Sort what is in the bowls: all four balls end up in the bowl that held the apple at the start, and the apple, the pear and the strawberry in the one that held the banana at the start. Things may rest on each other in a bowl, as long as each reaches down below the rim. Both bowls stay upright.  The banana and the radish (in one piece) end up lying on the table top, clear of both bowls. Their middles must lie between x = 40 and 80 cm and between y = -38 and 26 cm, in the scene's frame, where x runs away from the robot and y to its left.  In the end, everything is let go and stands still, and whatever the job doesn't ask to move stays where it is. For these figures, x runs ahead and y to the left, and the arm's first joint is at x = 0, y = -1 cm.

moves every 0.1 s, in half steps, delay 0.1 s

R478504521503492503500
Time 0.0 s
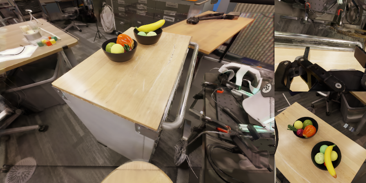C548 R564520365516592464471469409087e642437313

R458508543507486506500
R458506541507486506500
R448508555509482506500
R439508567511478507500
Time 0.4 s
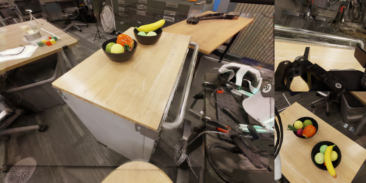C548 R560522369514593467477471407087e639437315

R435508574513476507500
R429508580513474507500
R428510584514474508500
R425510588514472510500
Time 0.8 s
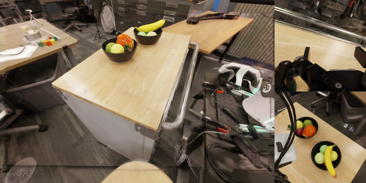C548 R550523378513596474488475404087e631436318

R447506567511480505500
R447506567511480505500
R442504571511478507500
R431504579512474509500
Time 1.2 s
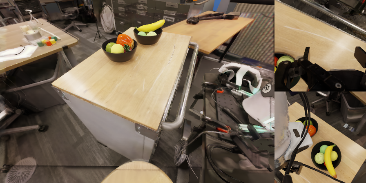C548 R542525386511597480499480402087e623437322

R448504565511480507500
R443506566511480507500
R438506568511478507500
R430506577512476509500
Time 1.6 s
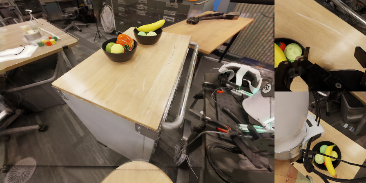C548 R534526394509599486509485402087e616438325

R444504562511480507500
R442506563511480507500
R439506565511480507500
R437504566510480509500
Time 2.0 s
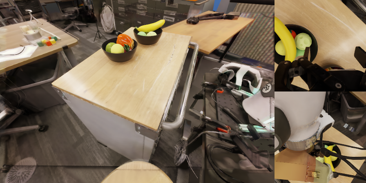C548 R527528402507599492519491402087e609439328

R443504559508482508500
R449504553506484508500
R455502546504486507500
R460500541504488507500
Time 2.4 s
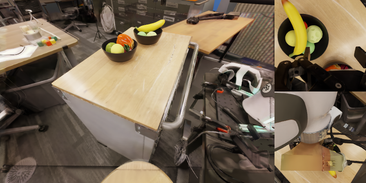C548 R520529409505600497527495404087e604441330

R466500536502490507500
R469498531502492507500
R472498528502492507500
R474498526502492507500
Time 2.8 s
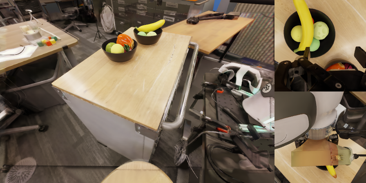C548 R517529412504600499531498405087e601443332

R476498527502492507500
R477500525500494506500
R482498522501496504500
R485498519
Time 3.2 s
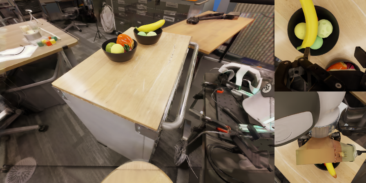C548 R515530414503600500533499406087e599444332

R488498515
R490498514
R491496512
R493496511
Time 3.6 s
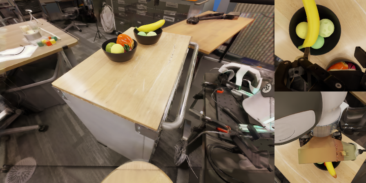C548 R514530415502600500534499406087e599444333

R496498509
R497500503
hold
hold
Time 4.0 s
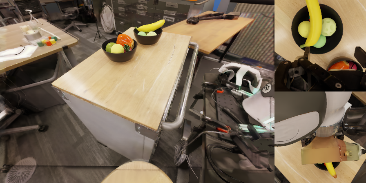C548 R513529416501600500534500406087e598444333

hold
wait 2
R512510516500494500469
R524522533500490500469
R536542551500486500471
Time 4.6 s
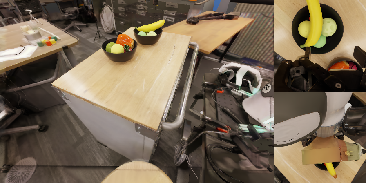C548 R514530417501600500536500407075e598445334

R544558561498484499481
R539556550498486499490
R529570532498488499500
R518580517499488502500
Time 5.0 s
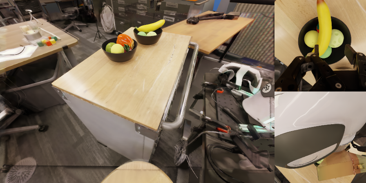C548 R520538426501600500543499410055e596447337

R509568504499490502500
R507568498500494500500
R506564493
R504562491
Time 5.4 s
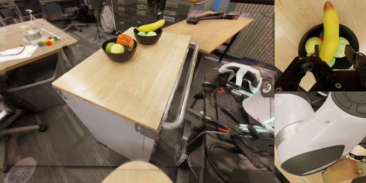C548 R520548428501600500546500411055e593449339

R504562491
R503556490
R503548488
R503532488
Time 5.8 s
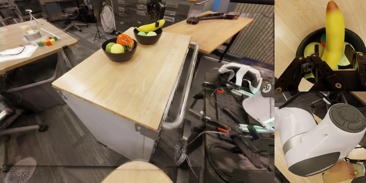C548 R521557428502600501546500411055e591450340

R503518488
R501506488498498501460
R501500488498498501460
R503498490499498502460
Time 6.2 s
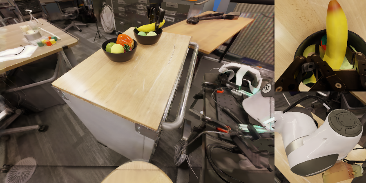C548 R520559428502600500547499412044e590451341

R504496493499500502460
R504494493499500502464
R504494493499500502466
R503482495500500500467
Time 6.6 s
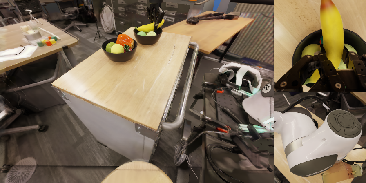C548 R521559427501600500547500412034e591450341

R503470495500500500467
R503446497
R505426495
R508402494
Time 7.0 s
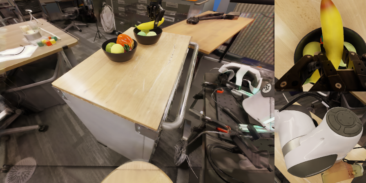C548 R520555427499600501547501412034e593449340

R509386496
R511410499500500494490
R512444501500502494490
R514478504500502492490
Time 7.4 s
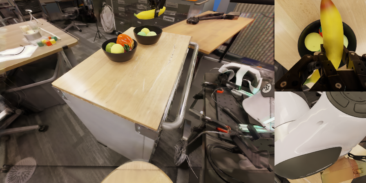C548 R519541426496600500548502412034e597446338

R513496506499502489490
R513502506499502489490
R511500507501502490490
R506500510502502492490
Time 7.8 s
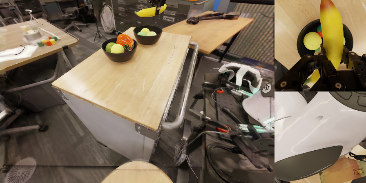C548 R521540426498600499548500412034e597446337

R502498509502504494490
R500500506
R498500506
hold
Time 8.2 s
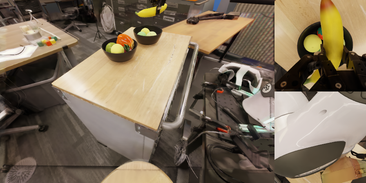C548 R521540427501600500547499412034e596447338

hold
hold
hold
R501498496
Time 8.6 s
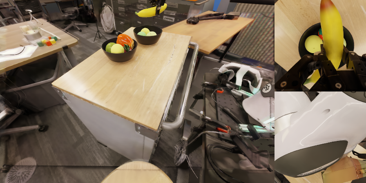C548 R521540427501600500546499411034e596447338

R501498496
R501498496
R499498496
R499498496
R501500496
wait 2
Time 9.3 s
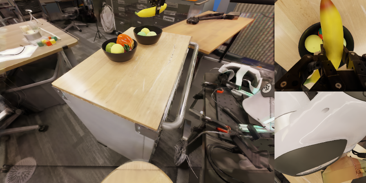C548 R521540427501600500546500411034e596447338

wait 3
R504500470500504500490
R507500444500508500490
R509500418500510500490
R514498402501512502490
R513498410501512502490
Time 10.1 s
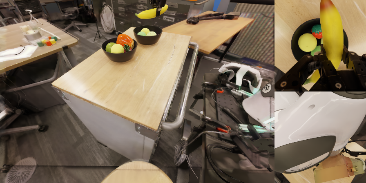C548 R521541418503600498542497409034e599444335

R513502410503512505490
R514506409505514505490
R513510406505514505490
R511520404505514505490
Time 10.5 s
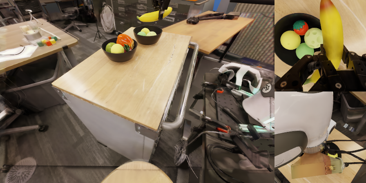C548 R523541405503600498535497406034e606441329

R511528406505514505490
R512534410505514505490
R510550424505514505490
R508564438505514505490
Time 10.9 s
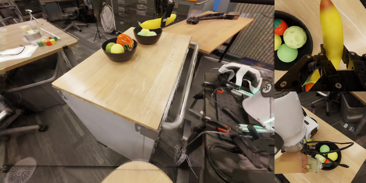C548 R525546391503600497528497404033e612438325

R505570450505514505490
R502580469505512503490
R498586483505512503490
R495566497505508503490
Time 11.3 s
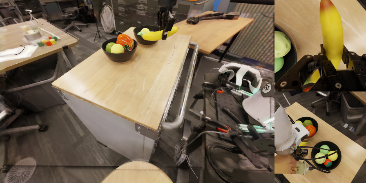C548 R527557384502600498521497402033e612438324

R491564504505504503490
R488562505
R486558507
R484556504
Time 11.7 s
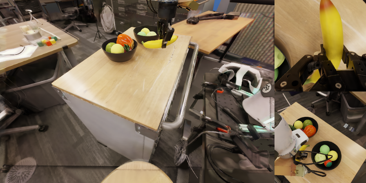C548 R528566384503600499520499402033e609439325

R484540504
R482526504
R482512504500502506523
R481506501500502506523
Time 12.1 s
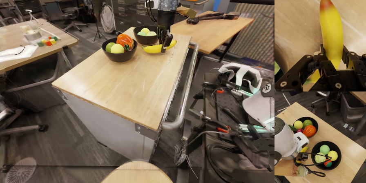C548 R528571384503600500520499402033e606440326

R483504502500502506523
R483504502500502506516
R487490501499500504508
R493476502
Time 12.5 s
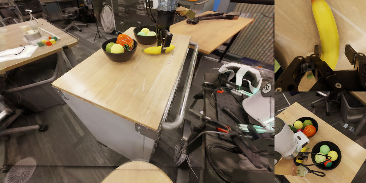C548 R526570384501600500519500402056e606440326

R497446505499500502531
R497420505500502500531
R479394503504512499528
R460376502509522498520
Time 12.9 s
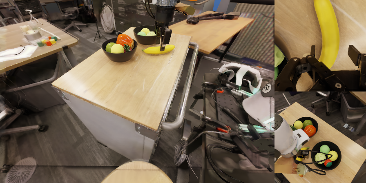C548 R523564384499600500517500402076e608439325

R442392501512526495511
R432414500512526493500
R427436503512526493500
R448462507510520492500
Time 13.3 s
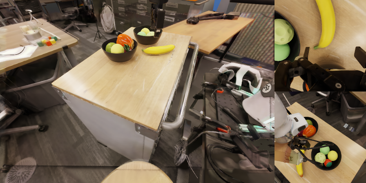C548 R513548383498600505504505400087e610439323

R441478513511520490500
R434484516511522490500
R419484516511524489500
R434488516511518490500
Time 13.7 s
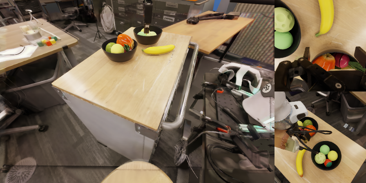C548 R503545382499600509493509401087e604440324

R429494516511518490500
R429498518511520490500
R426500520513522491500
R433500517511518490500
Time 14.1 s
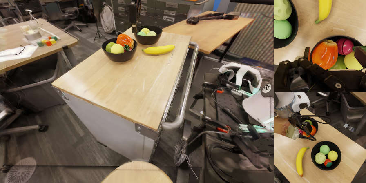C548 R492544383500599512484512402087e596443325

R442506518511516490500
R454508519511514490500
R464508519509512490500
R472506519509510490500
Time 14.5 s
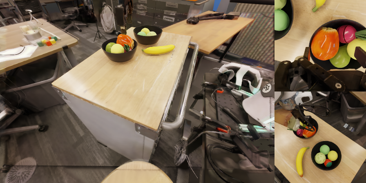C548 R484546383502599515477515404087e589447326

R478504519508508492500
R483502518508508492500
R486502515508508492500
R488500515506506491500
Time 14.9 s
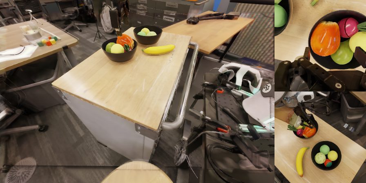C548 R480548384503599516473516405087e584450327

R488500513506506491500
R492498514506504491500
R498498514506504491500
R503496513506502491500
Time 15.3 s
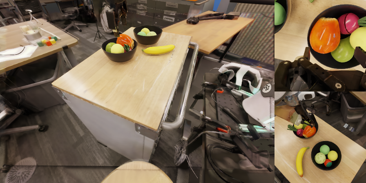C548 R478548384503599517472517406087e582451327

R505496512506502493500
R507494512506502493500
R507494512506502493500
R506494510504500493500
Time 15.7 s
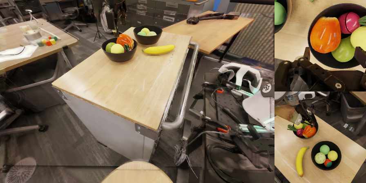C548 R478548384505598518471519406087e582452327

R502498507
R500500506
R501502504
hold
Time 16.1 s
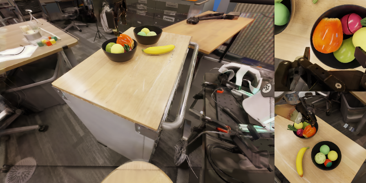C548 R478548385507598519472520406087e581452327

hold
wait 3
R505522503
R510546509
R511564513
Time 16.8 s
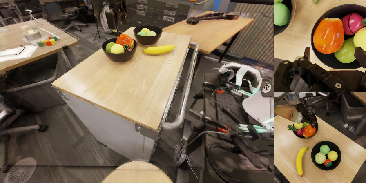C548 R479549386508598519472521406087e580453327

R507574514
R502570515
R501562513
R500540508500500506500
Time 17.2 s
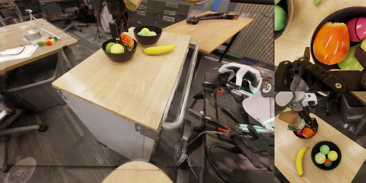C548 R480559388509598520472521406087e578455328

R500522506498500506500
R499508504498500506500
R499504502498500506500
R499502502498500506460
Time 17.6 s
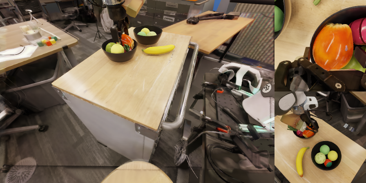C548 R480561388510598520472522406087e577456328

R498502501498500506460
R500502500498500506460
R503500497498500506460
R503500495497500503460
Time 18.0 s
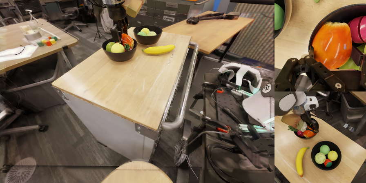C548 R479561389507598520472522407072e577456329

R504500493498500501460
R504490493498500501460
R504482493
R504464493
R504446493
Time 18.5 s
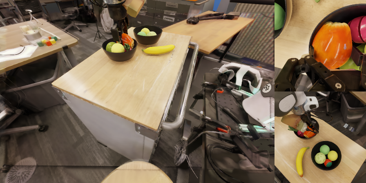C548 R479560389506598520471521407072e578455328

R504426491
R507410489
R507400489
R507394489497498495490
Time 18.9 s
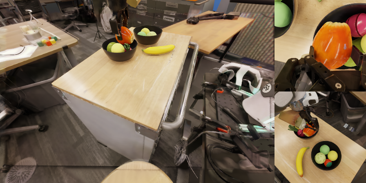C548 R479550390505598520470521407072e581452328

R505422489497496495490
R503452490497496495490
R503480490497496495490
R502494492498496493490
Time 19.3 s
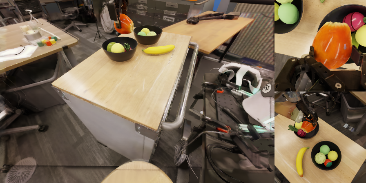C548 R480541389504598520469521407072e584450327

R502496492498496493490
R502496492498496493490
R497496495
R496496499
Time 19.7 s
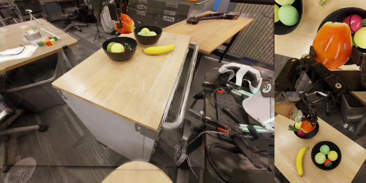C548 R480540388506598519471520406072e584450327

R496500501
R495502503
R498502501
hold
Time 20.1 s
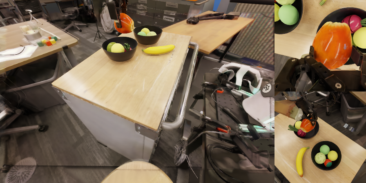C548 R480540388507598519472521406072e583451327

hold
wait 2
R522500481497510503490
R541500463495522505490
R561500442492532506490
